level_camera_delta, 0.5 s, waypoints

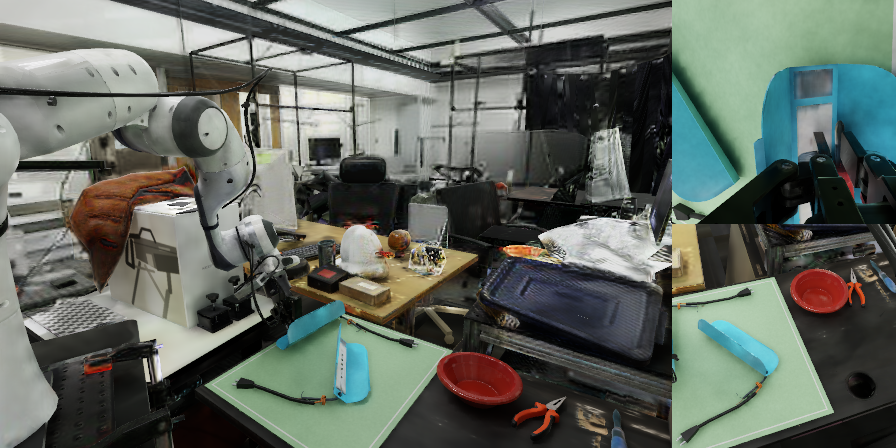R -123 519 902, 39 85 -36, -62 53 57, 17. Camera 552, 0 23 97, 100 2 0

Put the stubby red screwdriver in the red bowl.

R501504504503498503501
